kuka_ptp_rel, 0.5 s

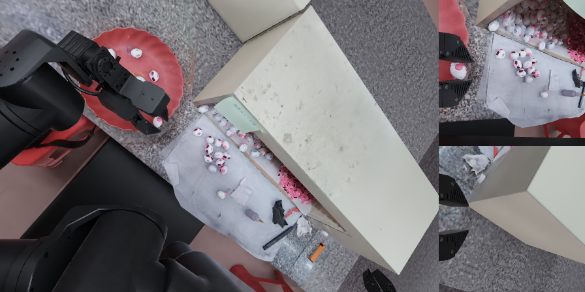R joints 34 -33 -63 -124 8 46 92, 278 -559 186, 51 25 -82, 50 -86 5, 35. L joints 47 35 34 -133 0 9 -83, 201 255 96, 10 -66 -74, -99 -12 -3, 26. Camera 132 344 767, 18 -34 -92, 62 -69 38

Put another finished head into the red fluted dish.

R: GRIP(34.0)
L: PTP_REL {A1 -0.34, A2 5.27, A3 -3.95, A4 6.65, A5 -7.44, A6 4.02, A7 7.24}
L: GRIP(15.5)
